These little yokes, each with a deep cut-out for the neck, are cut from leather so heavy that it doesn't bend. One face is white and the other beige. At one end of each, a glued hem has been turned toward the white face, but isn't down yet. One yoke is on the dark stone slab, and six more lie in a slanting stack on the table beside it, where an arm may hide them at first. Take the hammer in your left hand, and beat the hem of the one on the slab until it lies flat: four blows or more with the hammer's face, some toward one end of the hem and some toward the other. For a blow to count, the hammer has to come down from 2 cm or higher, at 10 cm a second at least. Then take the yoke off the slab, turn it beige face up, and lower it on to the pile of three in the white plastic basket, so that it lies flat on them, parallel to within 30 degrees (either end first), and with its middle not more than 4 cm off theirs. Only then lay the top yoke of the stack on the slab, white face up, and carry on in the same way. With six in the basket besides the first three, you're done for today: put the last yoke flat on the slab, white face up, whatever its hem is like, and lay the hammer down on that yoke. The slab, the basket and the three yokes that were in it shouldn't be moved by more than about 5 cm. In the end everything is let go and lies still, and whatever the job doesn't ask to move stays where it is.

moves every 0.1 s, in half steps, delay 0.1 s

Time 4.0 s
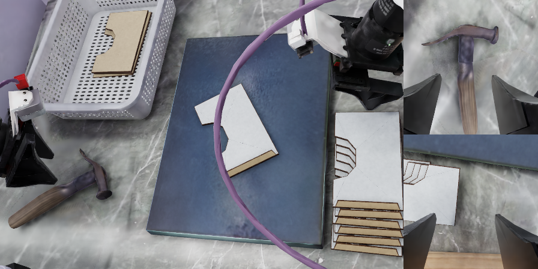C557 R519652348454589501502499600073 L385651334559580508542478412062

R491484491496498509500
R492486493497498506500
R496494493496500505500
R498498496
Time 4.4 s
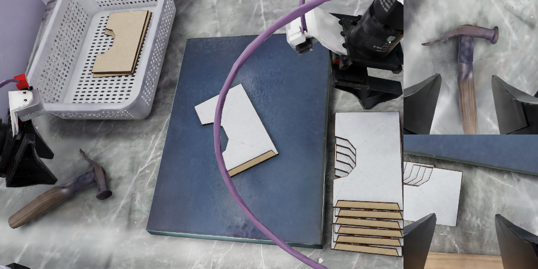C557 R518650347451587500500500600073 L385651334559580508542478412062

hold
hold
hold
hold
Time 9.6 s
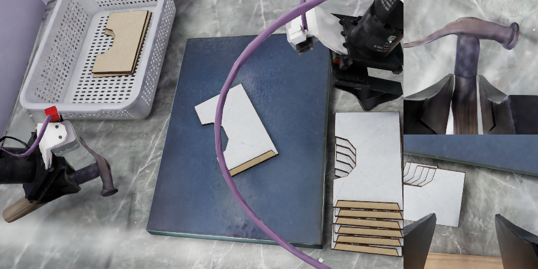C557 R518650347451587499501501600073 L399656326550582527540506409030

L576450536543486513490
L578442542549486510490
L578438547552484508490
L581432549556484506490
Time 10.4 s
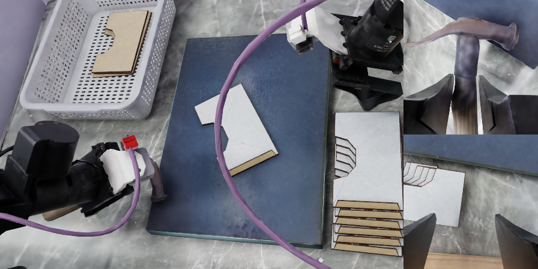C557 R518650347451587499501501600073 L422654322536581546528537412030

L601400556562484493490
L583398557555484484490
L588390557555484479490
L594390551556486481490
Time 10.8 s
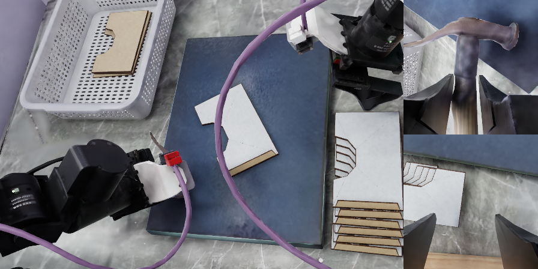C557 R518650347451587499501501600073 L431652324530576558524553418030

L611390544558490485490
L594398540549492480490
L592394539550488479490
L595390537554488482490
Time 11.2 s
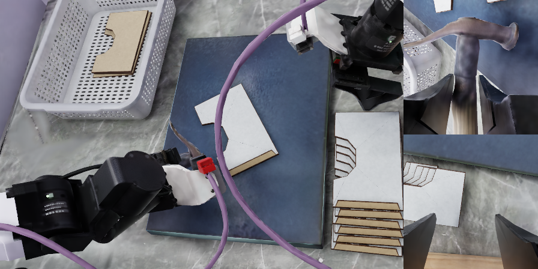C557 R518650347451587499501501600073 L441649325528569567519564426030

L610390531556490486490
L615394526555494484490
L597396527552492483490
L582398528552490483490
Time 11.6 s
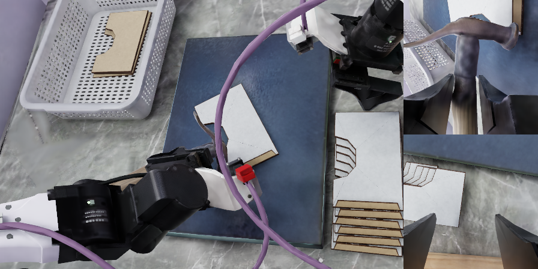C557 R518650347451587499501501600073 L454646326527559576513576436030

L572402524547490481490
L560406522541490480490
L551414518536490478490
L544422517533490477490
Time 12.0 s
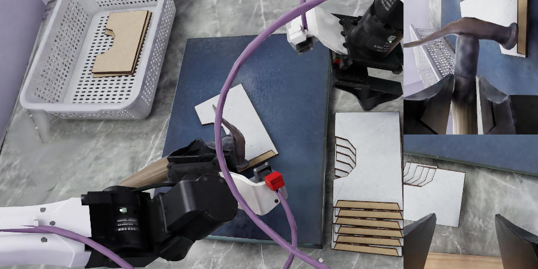C557 R518650347451587499501501600073 L460645327526551582509583445030

L541428516531492478490
L542434514530492479490
L538438511530492479490
L535442510530492479490
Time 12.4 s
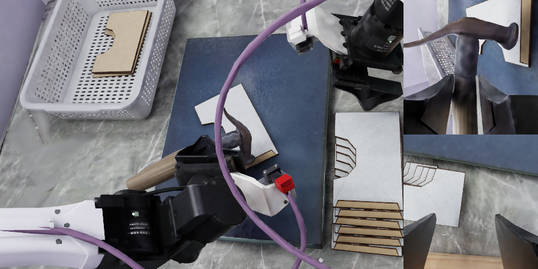C557 R518650347451587499501501600073 L462645328526547584508586450030

L532442508527492478490
L524440507523490479490
L517440507521490480490
L513442507519490481490
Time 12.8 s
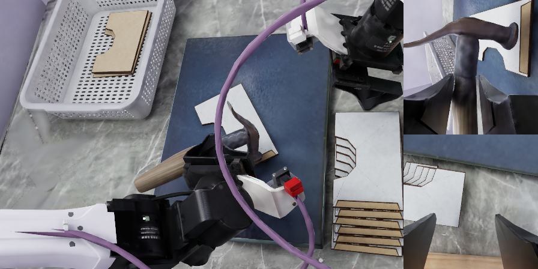C557 R518650347451587499501501600073 L465645328527544586508588453030

L515442506519490481490
L512444505517490481490
L512448505515490482490
L508454507512492484490
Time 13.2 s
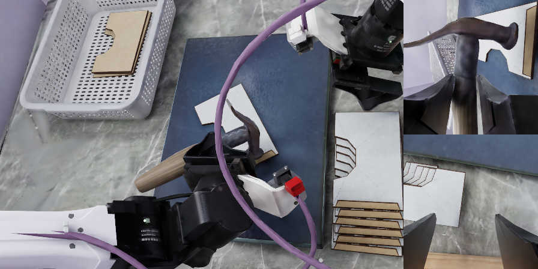C557 R518650347451587499501501600073 L465643328527540588511589456030

L507462508509492488490
L506468506506494490490
L504478503503498494490
L503490501
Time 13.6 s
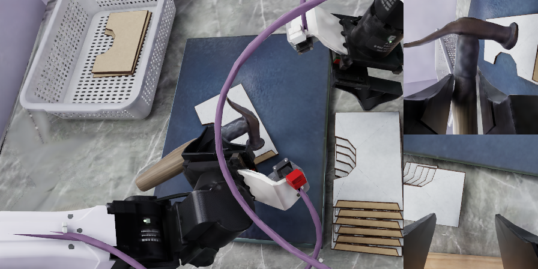C557 R518650347451587499501501600073 L466638329526534590518590461030

hold
hold
hold
L500500496509502504490
L503502494518502508490
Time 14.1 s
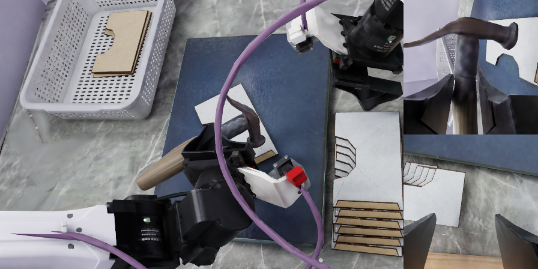C557 R518650347451587499501501600073 L467638329526533591517591461030

L504504491527502512490
L500514491533500519490
L495544496526498518490
L493568499515498515490
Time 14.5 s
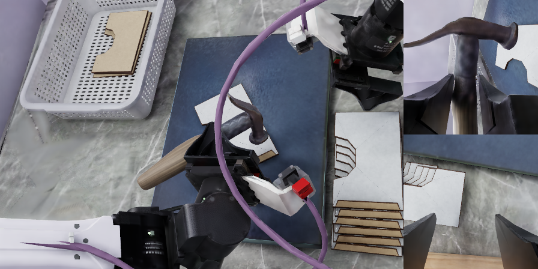C557 R518650347451587499501501600073 L468635327527521594514596474030

L494590501507498510490
L494602501504498507490
L493614499
L492596498
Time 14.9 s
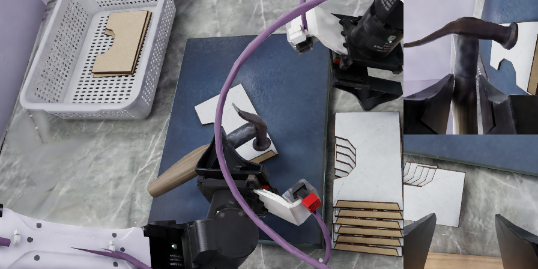C557 R518650347451587499501501600073 L469647328525519595512597478030

L490516499
L492438498
L492418498
L495412498
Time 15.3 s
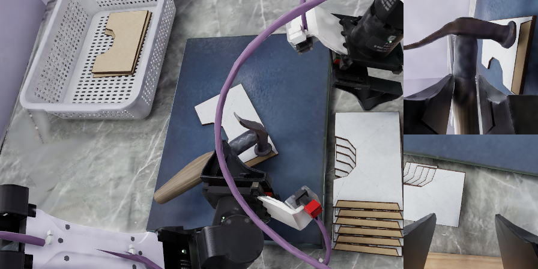C557 R518650347451587499501501600073 L467644328524518595513597479030

L497474499497504506490
L496540500497504515490
L493594499495504521490
L493624499495504521490
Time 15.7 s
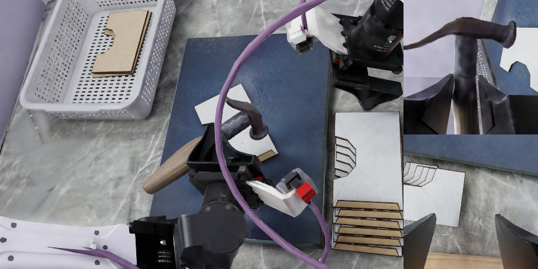C557 R518650347451587499501501600073 L468637328525516596518596480030

L490638499495504516490
L492610498497504511490
L495522498497504504490
L497440499
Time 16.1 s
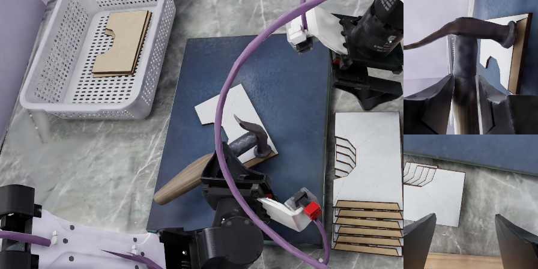C557 R518650347451587499501501600073 L467651328523518596512597479030

L497418499497504504490
L497414499497504504490
L501474502497504506490
L496542500495504516490
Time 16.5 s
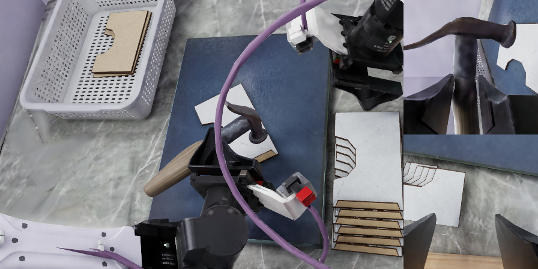C557 R518650347451587499501501600073 L468635328525515596520596480030

L494596501495504521490
L494624501495504521490
L491640500495504516490
L491610500495504512490
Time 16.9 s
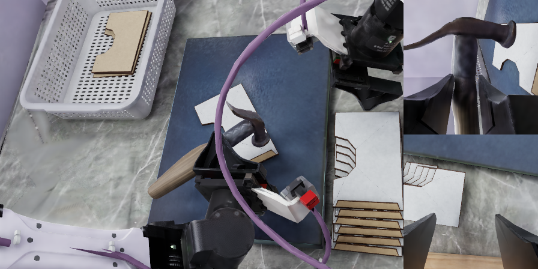C557 R518650347451587499501501600073 L468647328523517596513597479030

L494522501496504505490
L496440500
L469418489496506502490
L443414479496506502490
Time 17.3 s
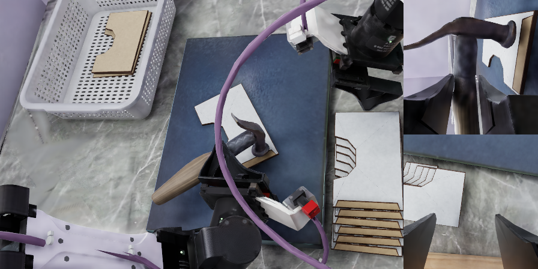C557 R518650347451587499501501600073 L466644328523517596513597480030

L426474472496506505490
L413546465495504516490
L426586472495502523490
L452608483494502522490
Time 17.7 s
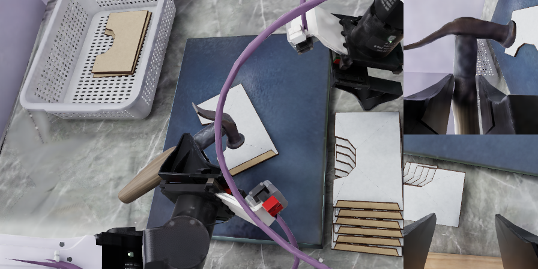C557 R518650347451587499501501600073 L456638324525516595516597480030

L476606493495502512490
L487616498497500506490
L490602499497502506490
L490520499
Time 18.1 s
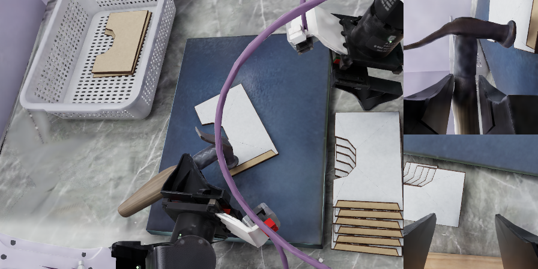C557 R518650347451587499501501600073 L454651323524519595509597479030

L492436498
L492414498
L495418496
L498490496497502511490
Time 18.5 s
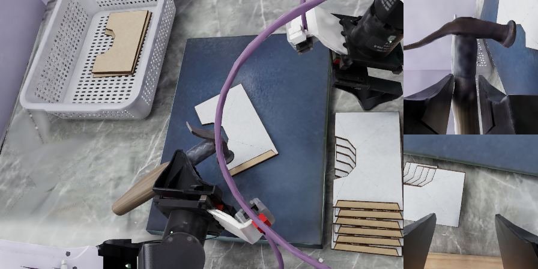C557 R518650347451587499501501600073 L453636323526515596520596480030

L494556494495502521490
L493604495495502523490
L491626496495502521490
L489632497496502514490
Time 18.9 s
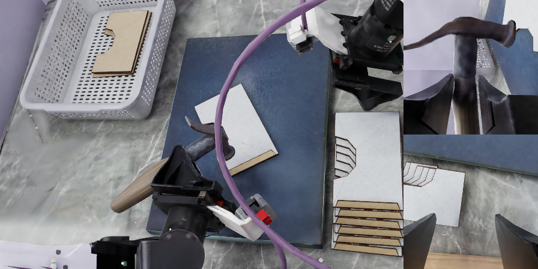C557 R518650347451587499501501600073 L454643323525517595513597479030

L489602497497502506490
L492514498
L495434498
L494412497
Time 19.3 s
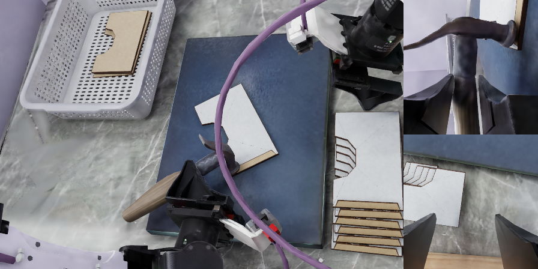C557 R518650347451587499501501600073 L453649322524518595511597479030

L495418496
L497488495497502511490
L493556495495504521490
L491604496495504523490
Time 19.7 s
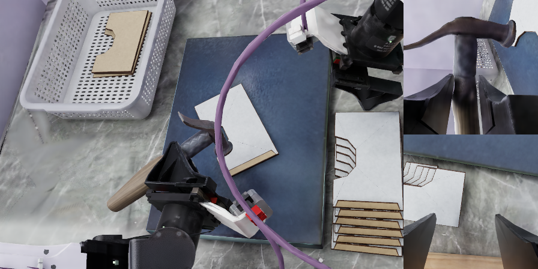C557 R518650347451587499501501600073 L454635322525515596519596480030

L491626496495502521490
L491632496496502514490
L494602497497502506490
L494514497
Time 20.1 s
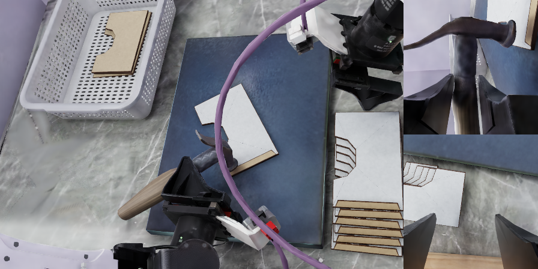C557 R518650347451587499501501600073 L453652322523519595509597479030

L494434497497502495490
L516424509491504496490
L537442518487504498490
L550488525484504504490
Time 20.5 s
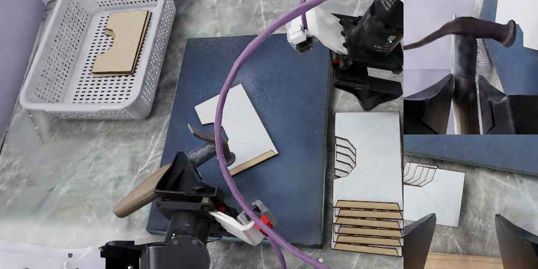C557 R518650347451587499501501600073 L456637322525515596521596479030

L529534520485506518490
L520548521485506522490
L521546518484506520490
L528536519484506513490
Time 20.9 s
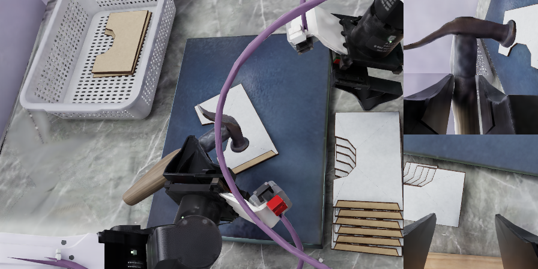C557 R518650347451587499501501600073 L461636325526520595518595475030

L527530517484504509490
L522532515487504509490
L518536513488504511490
L517538514488504511490
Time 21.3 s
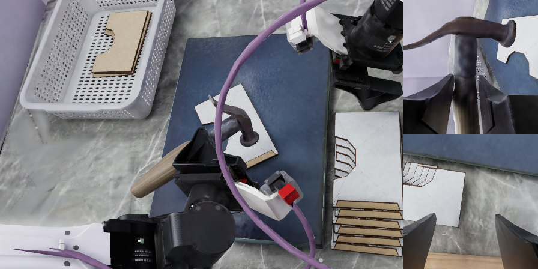C557 R518650347451587499501501600073 L465635327527522594519594472030

L517536514488504511490
L517534514489504508490
L511534512489502508490
L507536508491502509490
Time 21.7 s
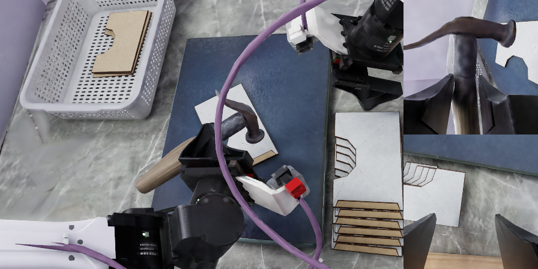C557 R518650347451587499501501600073 L467634328527524593519594470030

L504538507491502509490
L501538506491502509490
L501536506491502509490
L503536505491502509490
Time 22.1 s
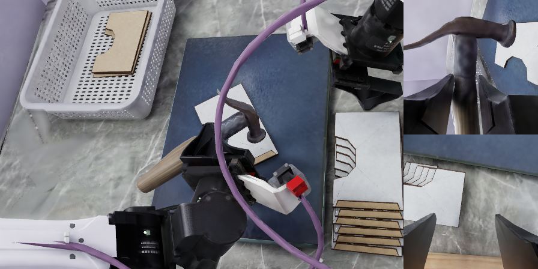C557 R518650347451587499501501600073 L467635328527525593518593469030

L503532505493502508490
L502520504496502505490
L501508502
hold
